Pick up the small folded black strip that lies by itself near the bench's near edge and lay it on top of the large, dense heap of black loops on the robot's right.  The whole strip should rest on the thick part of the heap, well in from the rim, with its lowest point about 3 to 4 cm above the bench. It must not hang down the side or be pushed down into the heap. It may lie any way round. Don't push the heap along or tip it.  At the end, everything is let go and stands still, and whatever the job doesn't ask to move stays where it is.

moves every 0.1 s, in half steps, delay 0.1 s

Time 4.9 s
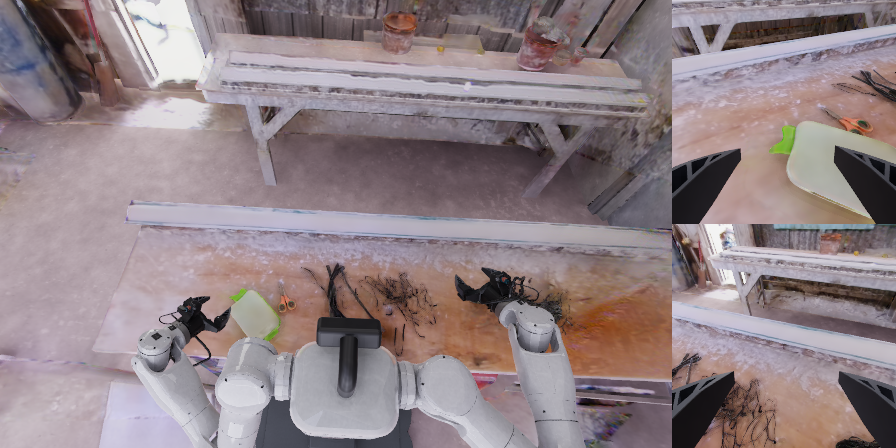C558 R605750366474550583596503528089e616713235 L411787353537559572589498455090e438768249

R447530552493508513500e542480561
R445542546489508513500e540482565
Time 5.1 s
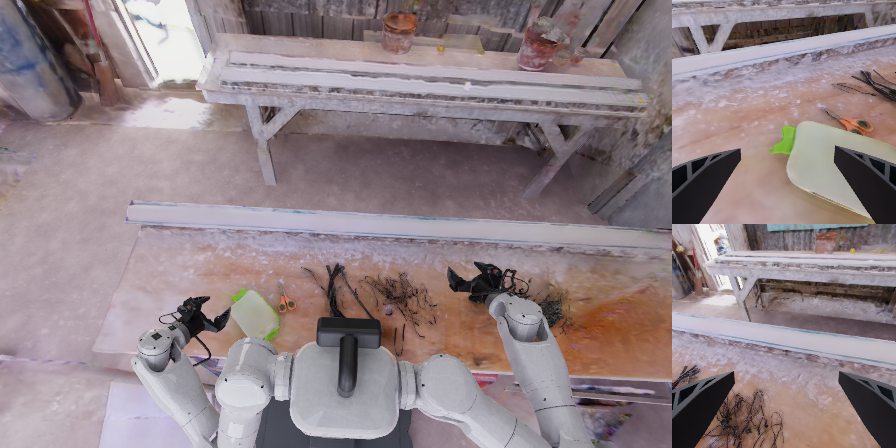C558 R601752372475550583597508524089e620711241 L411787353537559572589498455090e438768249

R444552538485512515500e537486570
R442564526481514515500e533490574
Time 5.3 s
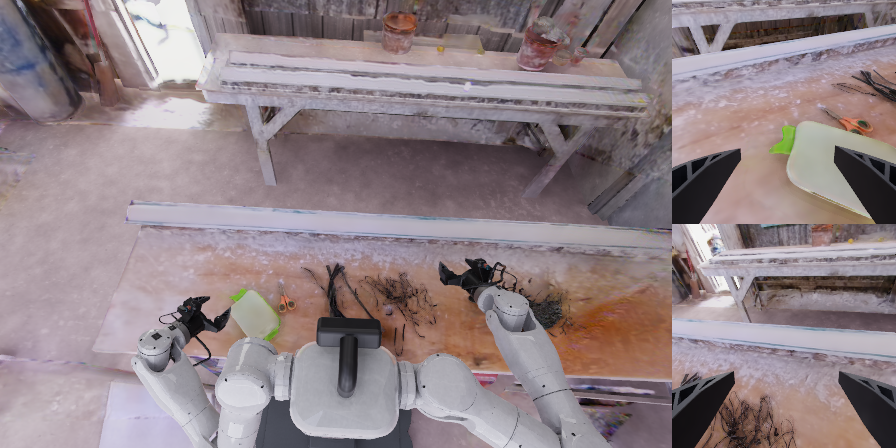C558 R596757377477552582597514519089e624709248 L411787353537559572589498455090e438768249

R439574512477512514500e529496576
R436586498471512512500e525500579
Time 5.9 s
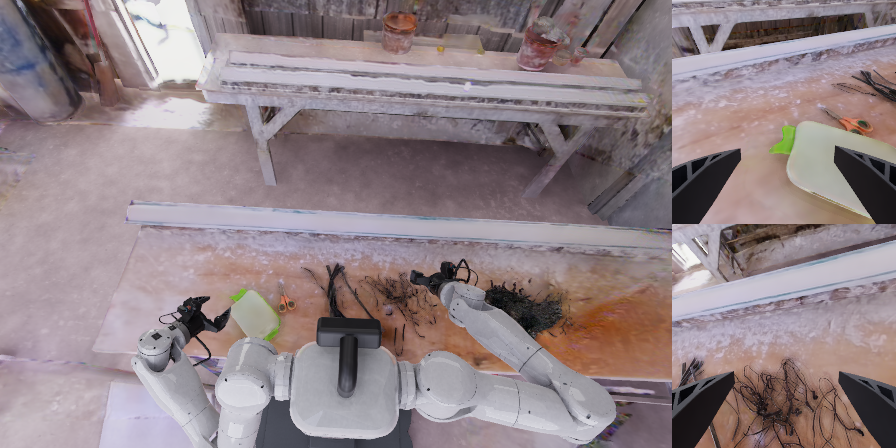C558 R579783375484574565596527494089e631710271 L411787353537559572589498455090e438768249

R441588426458508499500e503522570
R444580415458506497500e498524566
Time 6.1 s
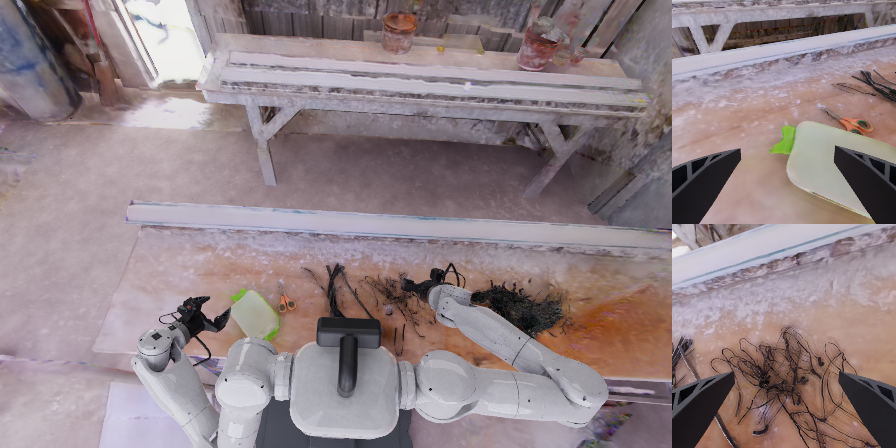C558 R574792368487583553596525485089e632711279 L411787353537559572589498455090e438768249

R450572407458502495500e496524560
R455560403459500493500e492526555
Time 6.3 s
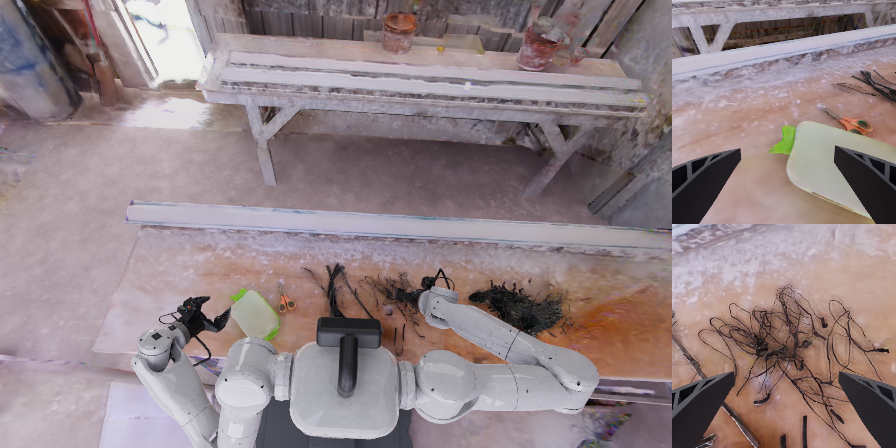C558 R569800359489591540596520479089e631714285 L411787353537559572589498455090e438768249

R464548404463498490500e491526549
R468538410465496492500e489524543
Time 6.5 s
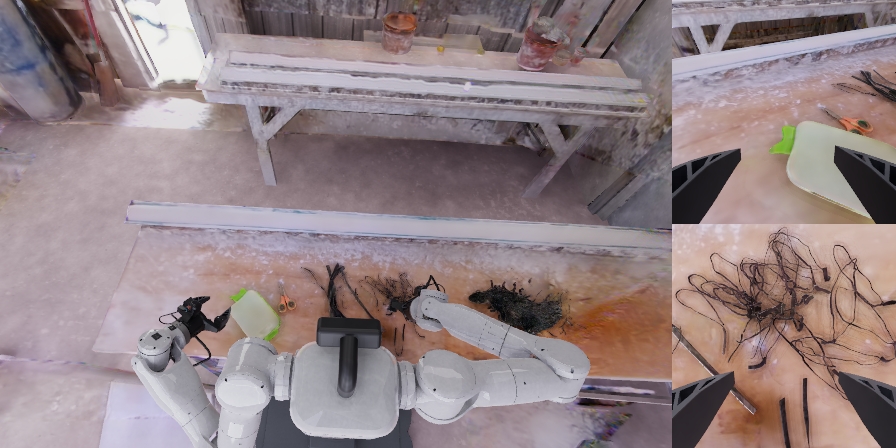C558 R565806349493596526596514476089e631716291 L411787353537559572589498455090e438768249

R473528420469496492500e490522537
R481520429473498492500e490520531
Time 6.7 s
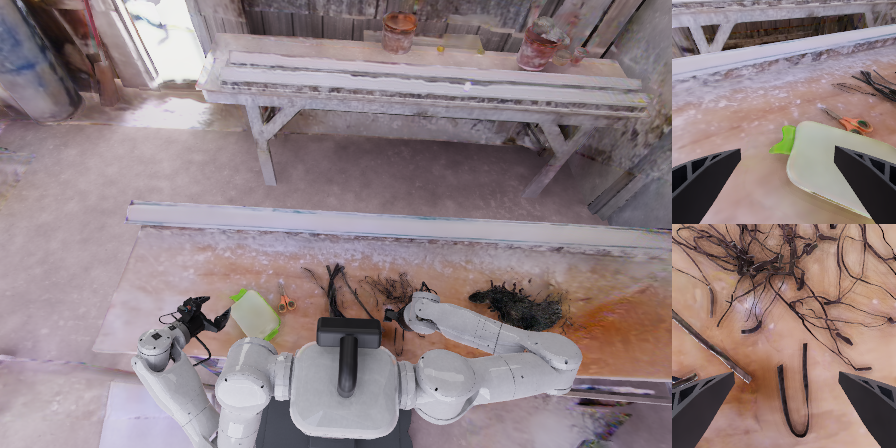C558 R562810340496599514597507476089e630719295 L411787353537559572589498455090e438768249

R484512443480496495500e491516523
R489508459486496497500e495510514
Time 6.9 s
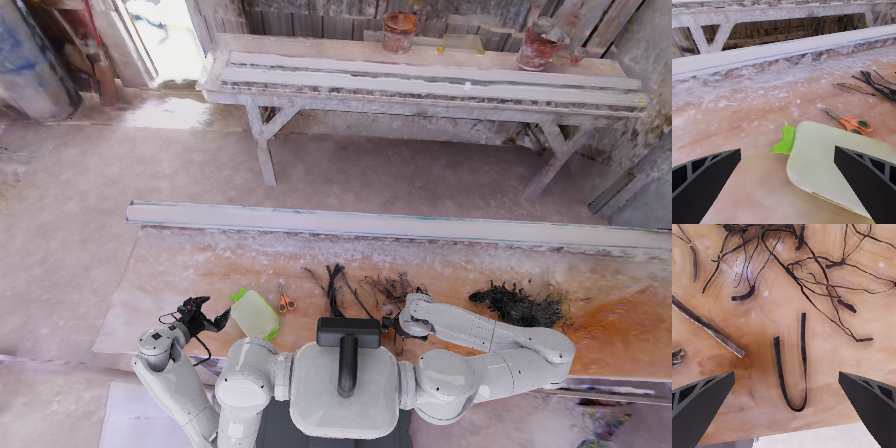C558 R561812333498600505597503476089e629721298 L411787353537559572589498455090e438768249

R494506474492498497500e497508510
R497502488e498504504
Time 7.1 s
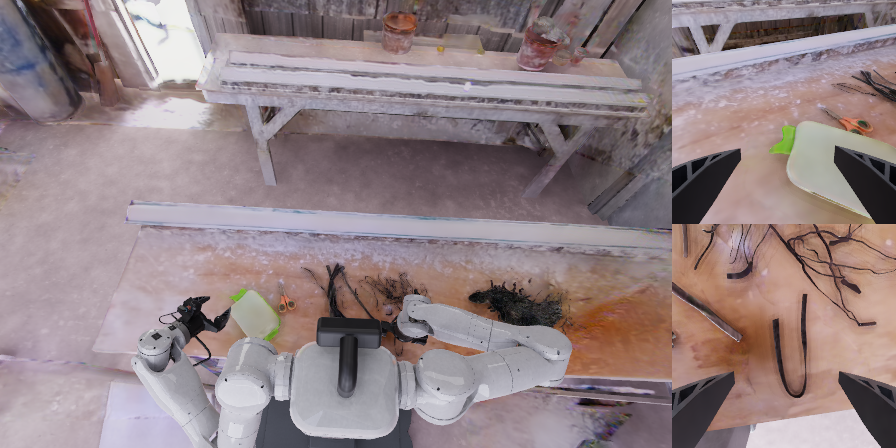C558 R560812330500600501597501478089e628722299 L411787353537559572589498455090e438768249

R498500494
hold
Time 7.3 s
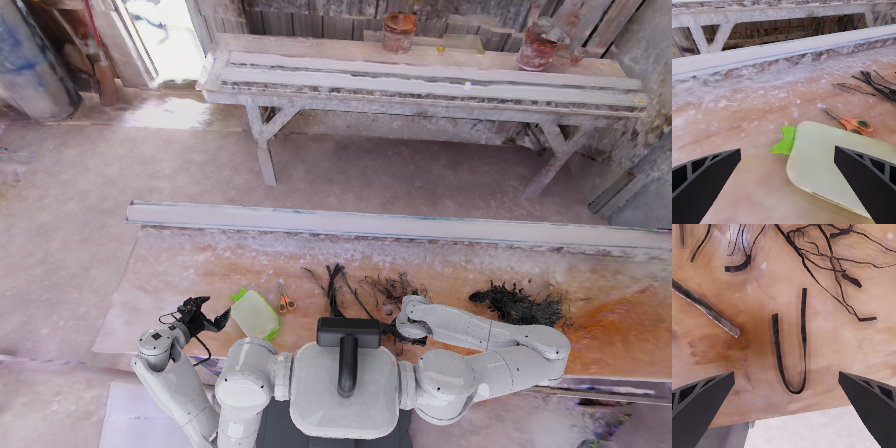C558 R560812329500600501597500478089e628722300 L411787353537559572589498455090e438768249

hold
hold
R504508500498498500460
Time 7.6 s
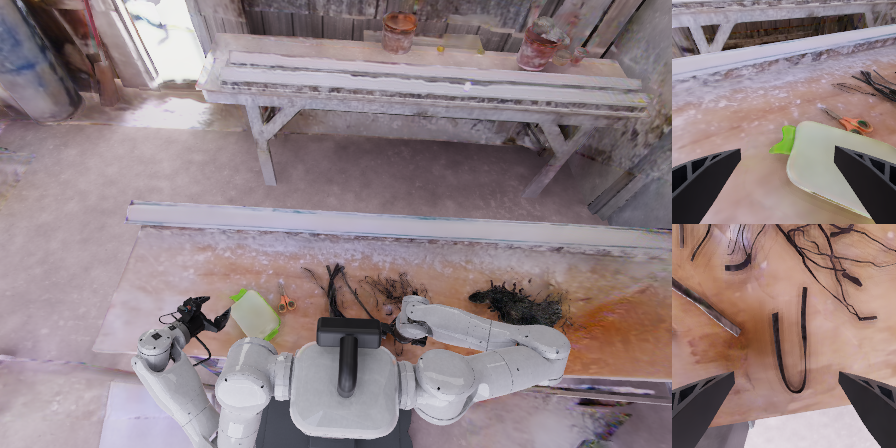C558 R560812329500600500597500478089e628722300 L411787353537559572589498455090e438768249

R506516500498496502460
R508524499500496500471
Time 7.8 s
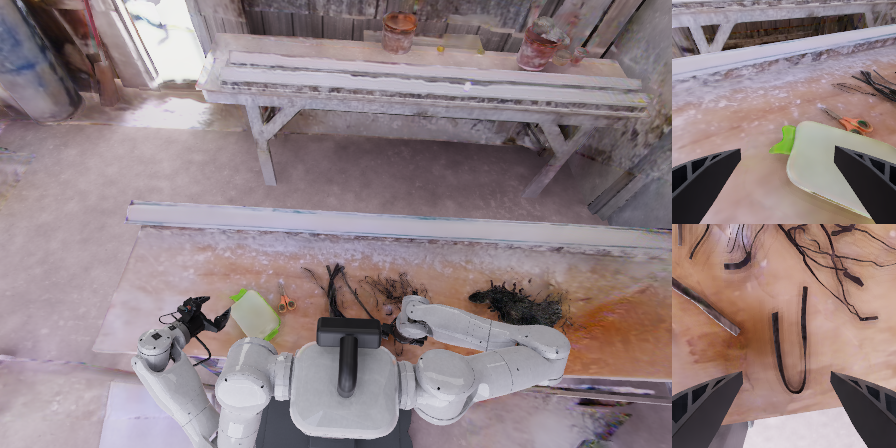C558 R560813329500600500598500479066e628722299 L411787353537559572589498455090e438768249

R510528497500498500490
R504520498
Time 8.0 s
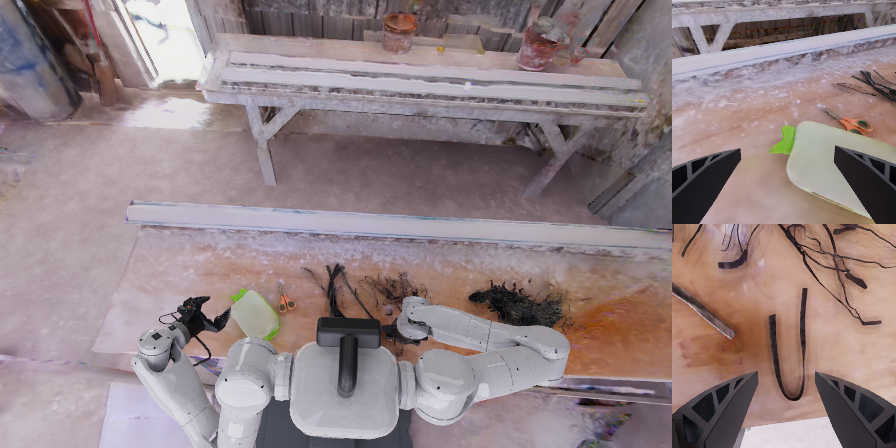C558 R561816329500600500598501480048e628722299 L411787353537559572589498455090e438768249

R504520498
R502524500
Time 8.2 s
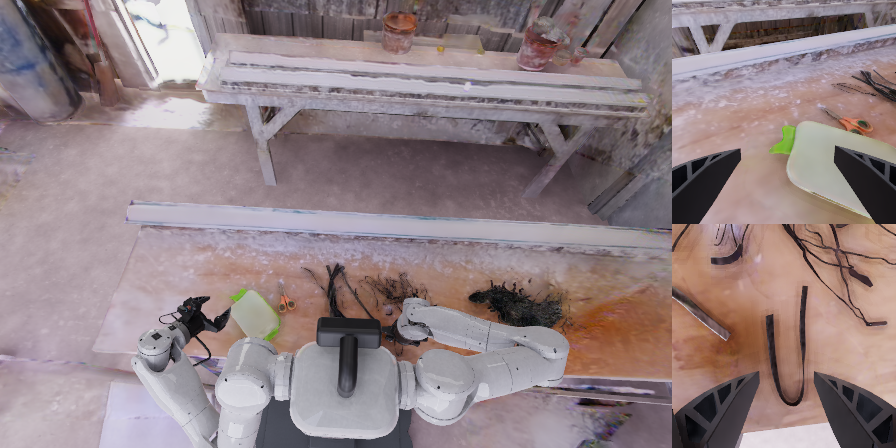C558 R561818329499600500598501480047e628723299 L411787353537559572589498455090e438768249

R502524498
R502522498
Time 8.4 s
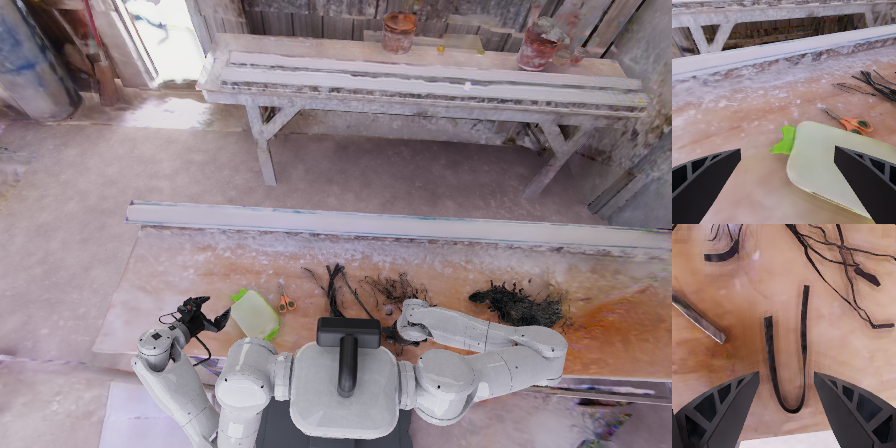C558 R561820329499600500598501480047e628724300 L411787353537559572589498455090e438768249

R500514498
R500510498
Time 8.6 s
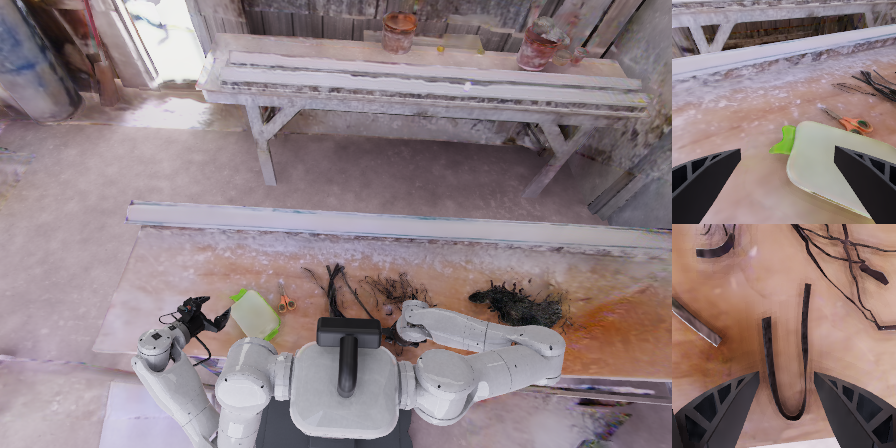C558 R561822329499600500598501480047e627724300 L411787353537559572589498455090e438768249

R500506500498500500460
R502502500498500500460
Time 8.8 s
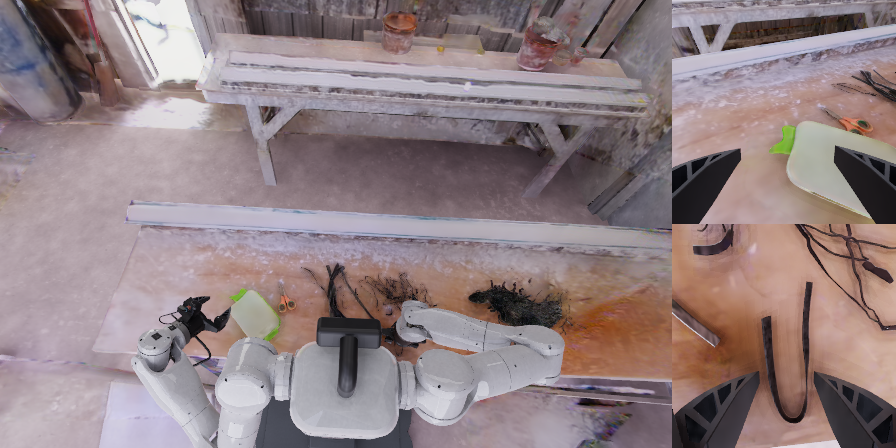C558 R561822329499600500598501480040e627725301 L411787353537559572589498455090e438768249

R500500502500500500468
R500502502500500500470
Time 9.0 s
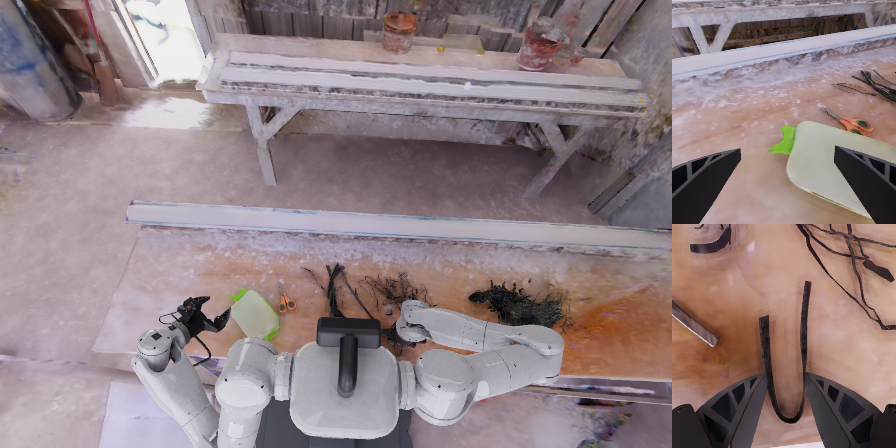C558 R561823329499600499598501480031e627725301 L411787353537559572589498455090e438768249

R500502502500500500470
R502500500500500500470
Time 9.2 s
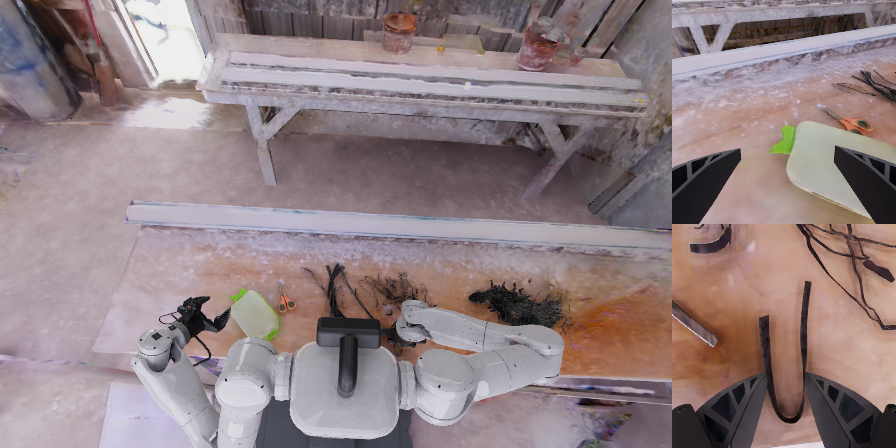C558 R561823329499600499598501480030e627725301 L411787353537559572589498455090e438768249

R502482500
R500464502
R511440509502506500490
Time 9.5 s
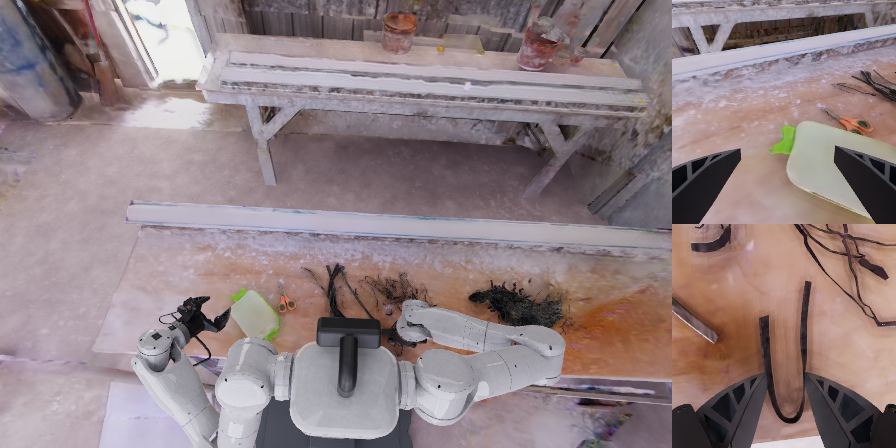C558 R561820328499600499598500480030e628724300 L411787353537559572589498455090e438768249

R523424511502512500490
R547416519502522500490
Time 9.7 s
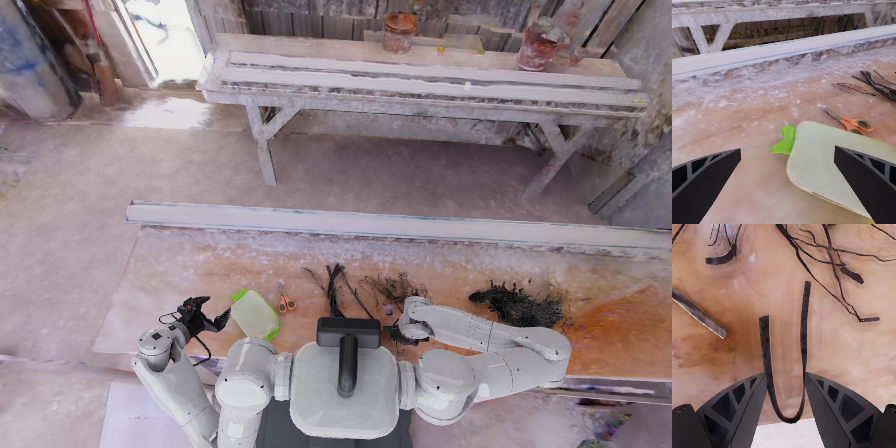C558 R563814328499600498597500477030e629721297 L411787353537559572589498455090e438768249

R566416524502530500490
R545450519504520498490
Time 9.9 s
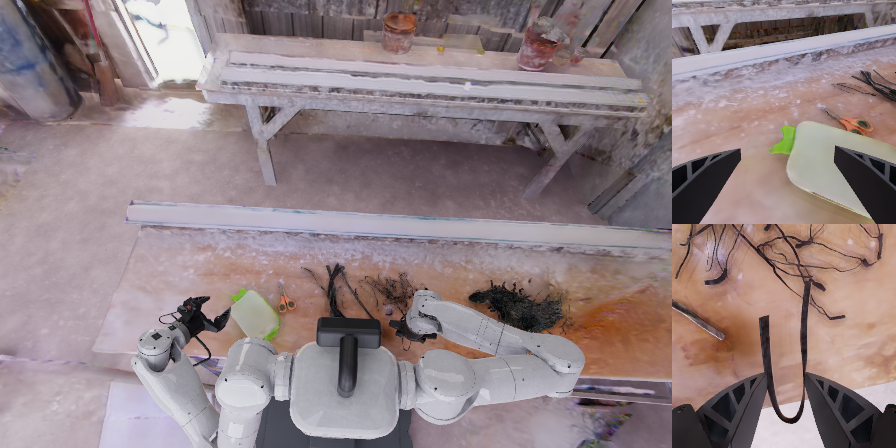C558 R568805330499600498595500469030e631717291 L411787353537559572589498455090e438768249

R515484511504504498490
hold
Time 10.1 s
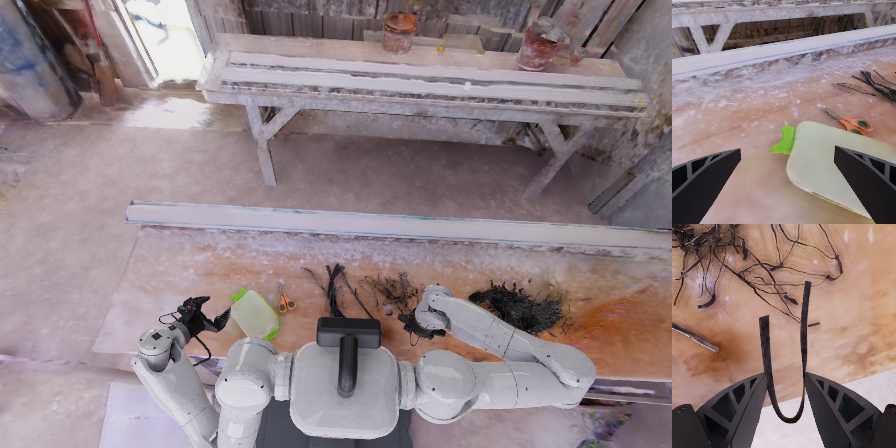C558 R571801331500600499593500463030e631714286 L411787353537559572589498455090e438768249

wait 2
R504500506500502500490e500500500
R515504517500506498490e500500502
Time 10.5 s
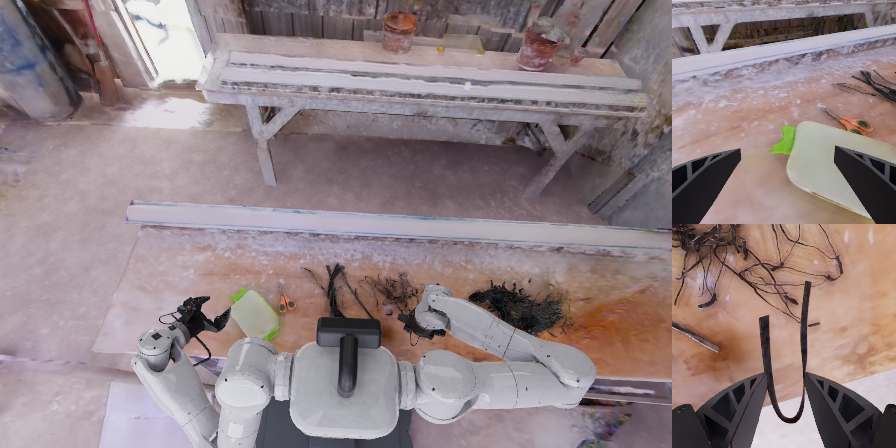C558 R571801332500600499593500464030e631714286 L411787353537559572589498455090e438768249

R532508532502512496490e500502504
R549510549502516494490e498502506
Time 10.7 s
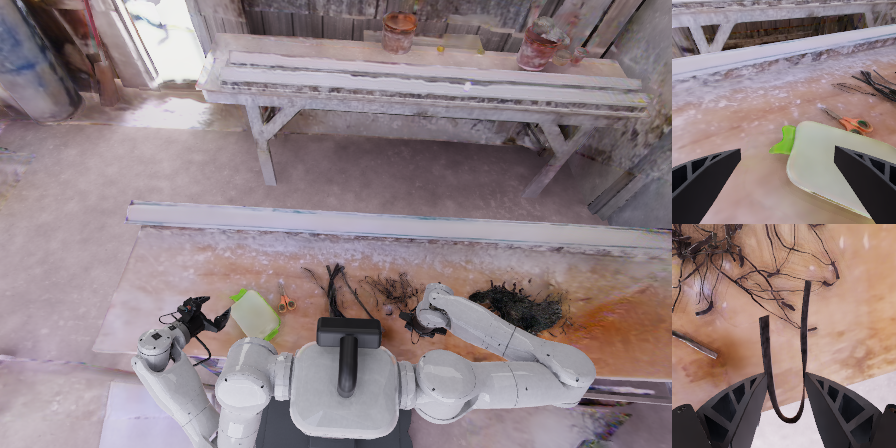C558 R574802334501600500592499461030e631714287 L411787353537559572589498455090e438768249

R566512560501522492490e499504508
R581512567501528492490e499506510
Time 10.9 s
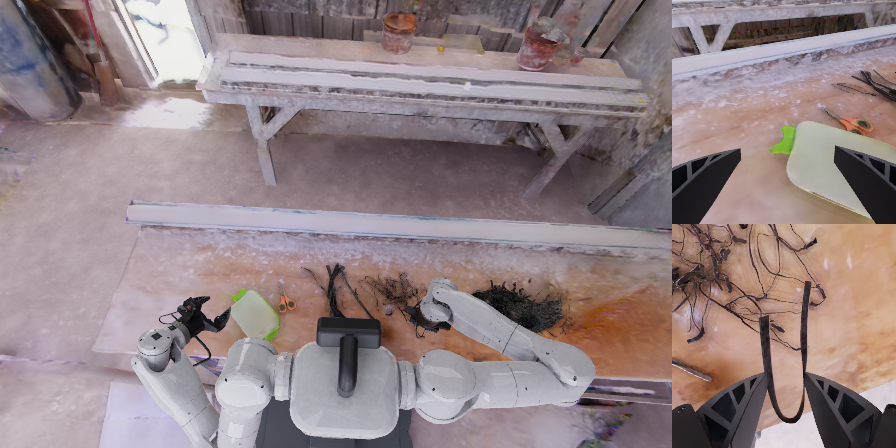C558 R579803340503600500589497455030e631714288 L411787353537559572589498455090e438768249

R591510572501532492490e499508510
R603508575501536492490e497510512
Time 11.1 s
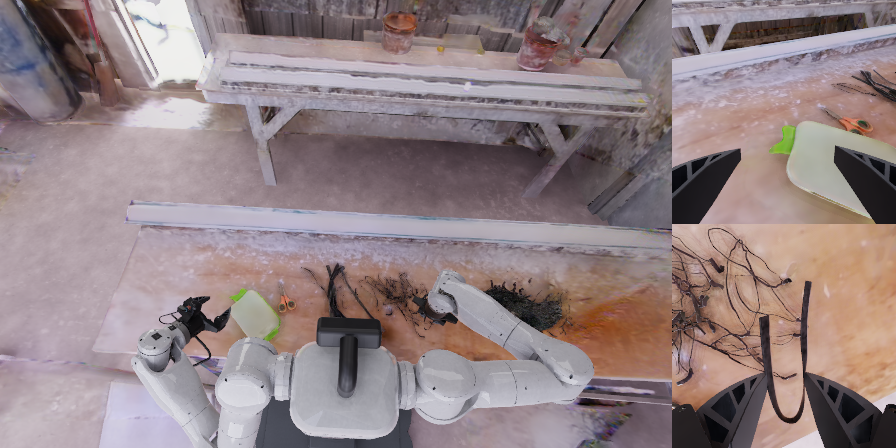C558 R588804347506600501584495446030e631715289 L411787353537559572589498455090e438768249

R613506575504540494490e497510512
R621502568504544496490e497510510
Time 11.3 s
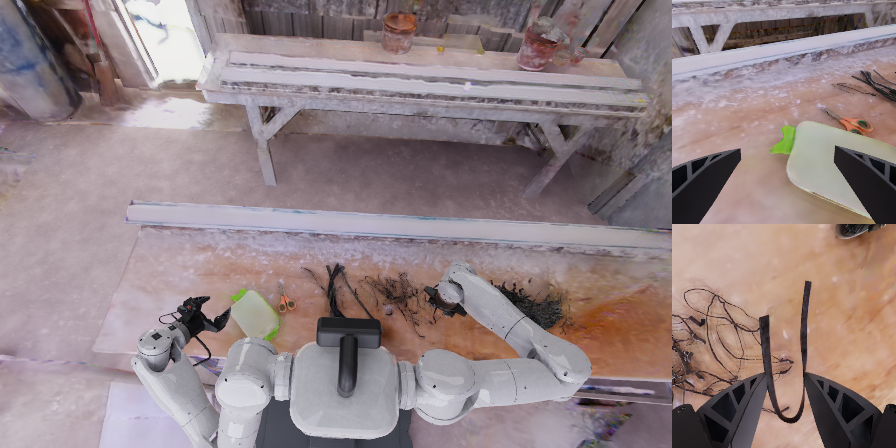C558 R599804355509600500576494435030e631716290 L411787353537559572589498455090e438768249

R624500560504546498490e497512512
R628498552504546498490e497514514
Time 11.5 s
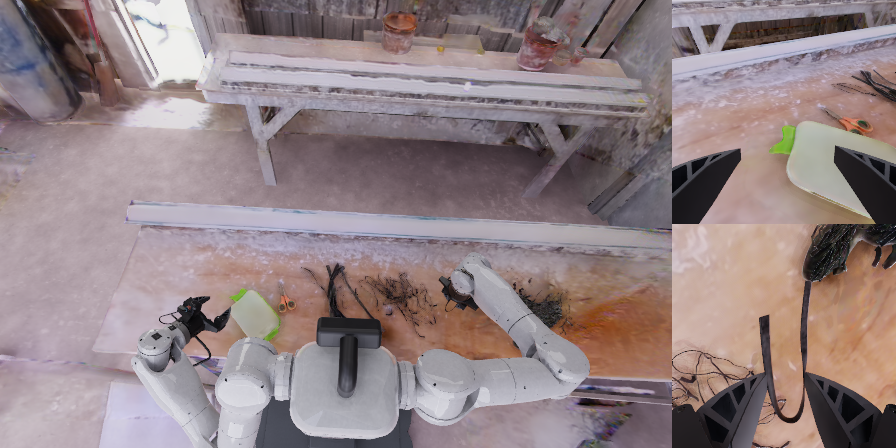C558 R611804362510599500564494424030e631717291 L411787353537559572589498455090e438768249

R627498538502548500490e495514514
R624498526502548502490e495514512
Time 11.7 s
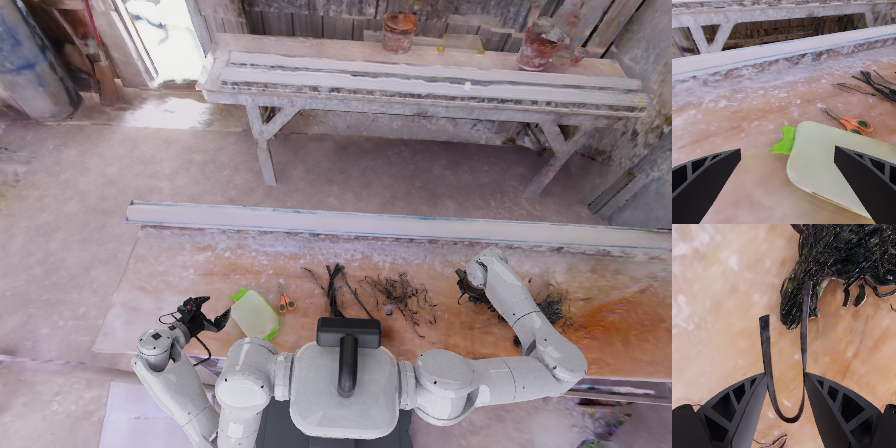C558 R624804367511599500551495414030e630718292 L411787353537559572589498455090e438768249

R621500512504548504490e497516510
R612502501504548506490e497516508
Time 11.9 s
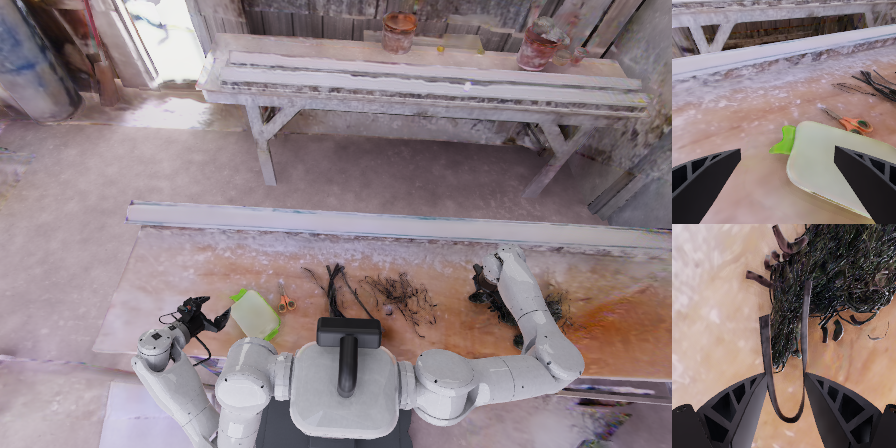C558 R637804369510600499535496406030e630720294 L411787353537559572589498455090e438768249

R606504489502546506490e497514508
R593506480502542506490e497514508
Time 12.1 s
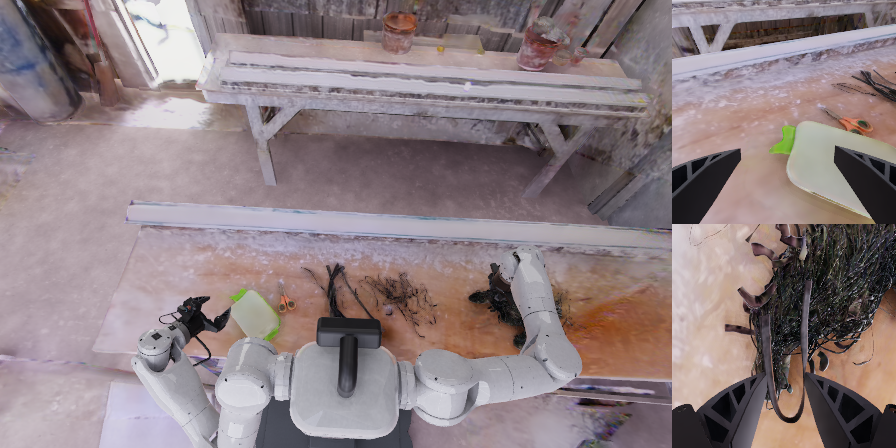C558 R649804369507600500519498402030e629721294 L411787353537559572589498455090e438768249

R580510473502540506490e496514506
R568512469501536508490e496514506
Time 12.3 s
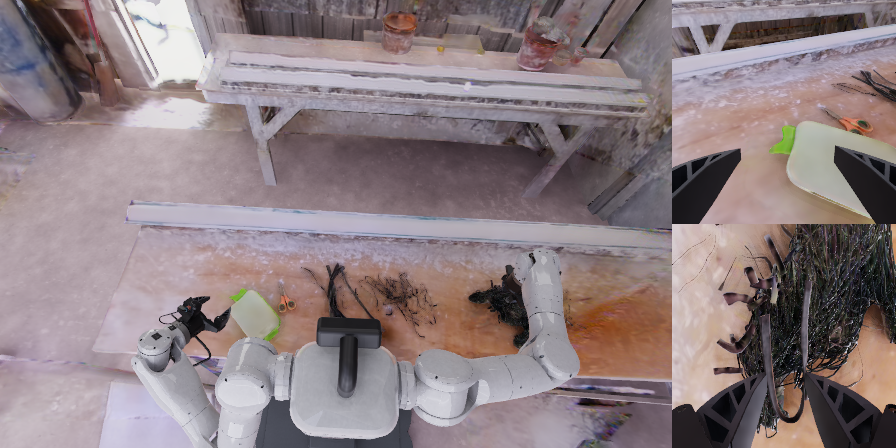C558 R658804367505600500504499400030e629723295 L411787353537559572589498455090e438768249

R556512470501530508490e496512506
R544510473502524506490e498508502
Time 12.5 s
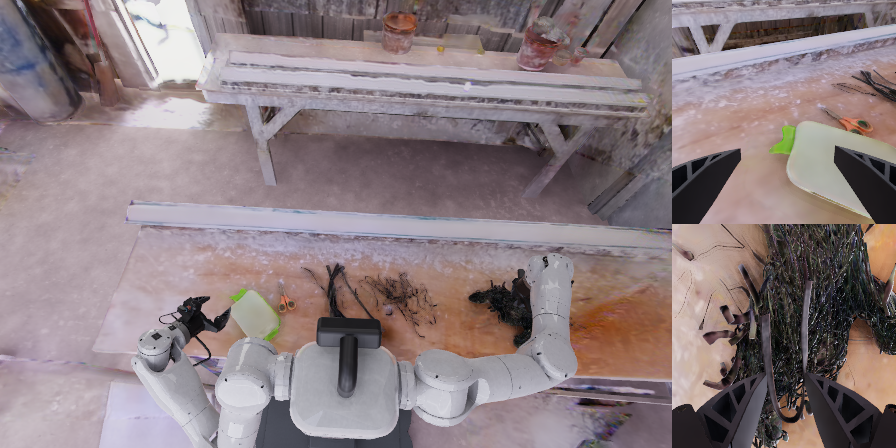C558 R664805364502600500492500400030e629724296 L411787353537559572589498455090e438768249

R531508478500518504490e498506500
R517506487500510502490e498504500
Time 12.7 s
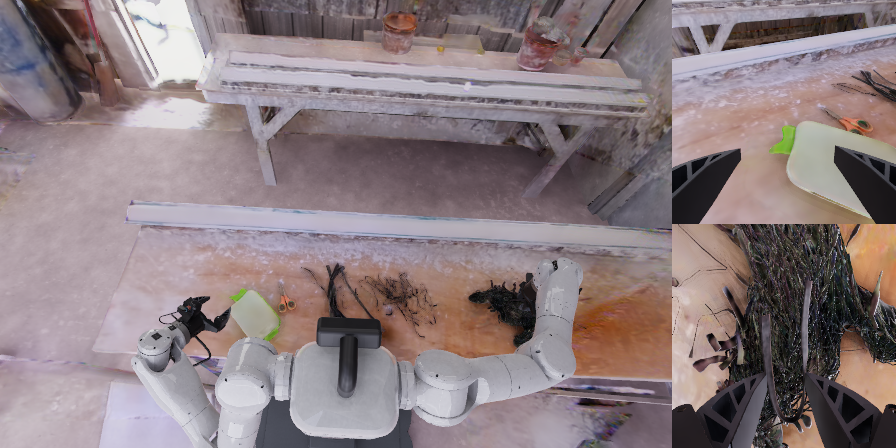C558 R669806361501600500484500401030e628725296 L411787353537559572589498455090e438768249

R504504496e500502498
hold
